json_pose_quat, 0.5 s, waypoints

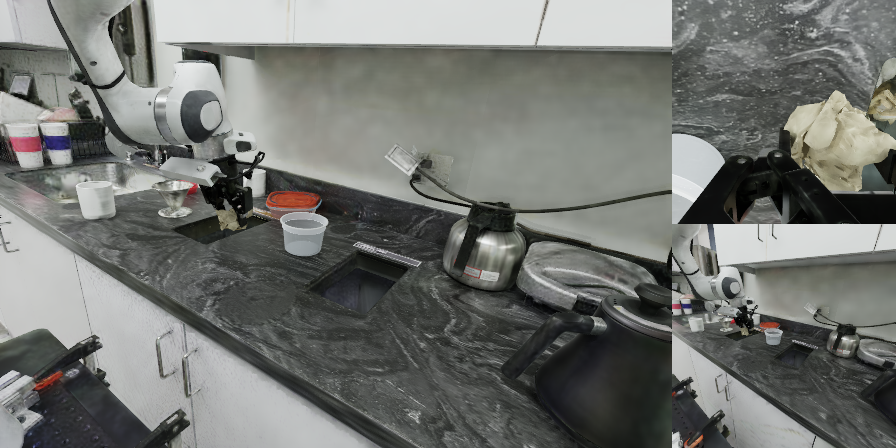R 525 124 67, 22 1 -97, -8 100 -1, 60. Camera 11 -469 369, 80 47 -36, 54 -84 8
{"arm": {"position": [0.525, 0.124, 0.067], "rotation": [0.113, -0.038, 0.993, -0.001], "gripper": 0.060}}

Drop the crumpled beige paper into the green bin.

{"arm": {"position": [0.557, 0.199, 0.064], "rotation": [0.123, -0.017, 0.992, 0.002], "gripper": 0.023}}
